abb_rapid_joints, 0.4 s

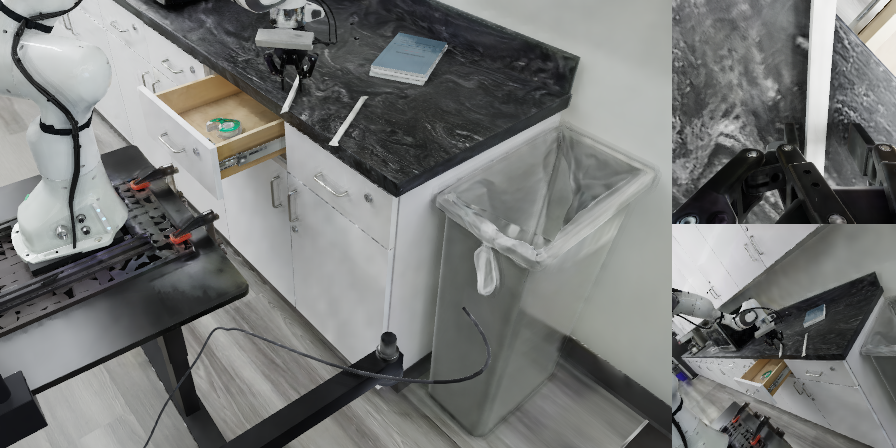R joints 40 36 -24 -109 21 139 -42, 598 181 13, 0 -1 -100, -72 70 0, 42. Camera -127 -1060 762, 43 63 -65, 82 -57 0
MoveAbsJ [39.9,36.3,-23.7,-109.0,20.6,138.7,-42.5], vmax, fine, tool0;
g_MoveTo 41.9;

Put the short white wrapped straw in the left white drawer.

MoveAbsJ [39.9,36.1,-23.7,-109.1,20.6,138.7,-42.5], vmax, fine, tool0;
g_MoveTo 0.3;
